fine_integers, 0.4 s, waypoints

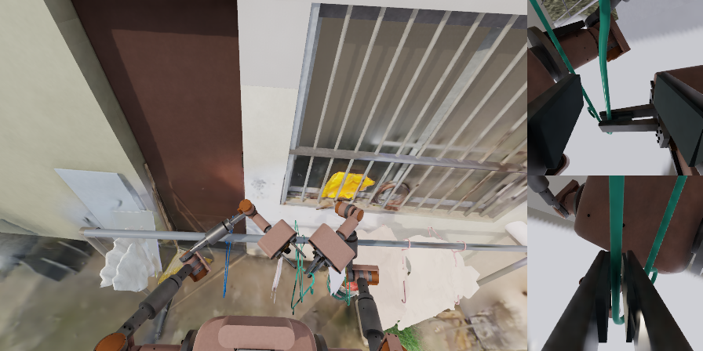R 231 -172 1750, -69 70 -16, -64 -70 -32, 7. L 305 -154 1675, -76 -64 8, 63 -71 32, 46. Camera -49 -1 2470, 71 -2 -71, 1 -100 4
23062,-17238,175004,-19267,4493,14201,673,30465,-15428,167485,17196,3220,-16517,4579

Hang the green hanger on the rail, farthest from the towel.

23056,-16541,174979,-19236,4558,14272,0,28451,-15362,167728,17270,3097,-16805,4582
